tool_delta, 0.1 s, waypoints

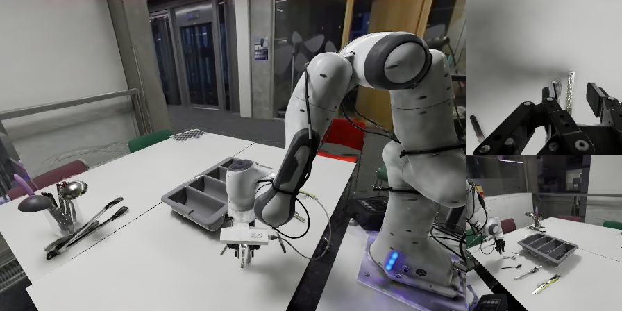R 4 628 558, 0 100 -1, -100 0 9, 40. Camera 689, -2 42 91, 100 6 0

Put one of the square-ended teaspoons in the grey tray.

R500504508500500500478
